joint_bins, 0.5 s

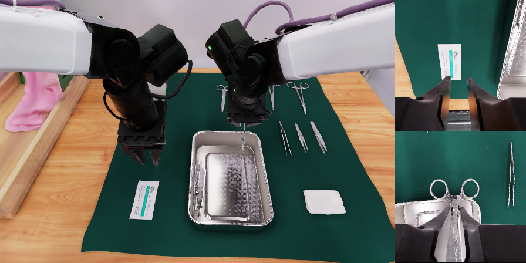R joints 37 104 73 -28 27 34, 370 -100 92, 63 -9 -77, -9 -99 4, 13. L joints -42 96 71 -51 -11 -38, 252 95 104, 30 -3 -95, -4 -100 1, 24. Camera -69 -10 494, 71 2 -70, 2 -100 -1

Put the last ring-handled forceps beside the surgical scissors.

107 157 167 124 118 113 0 110 151 149 133 123 110 71
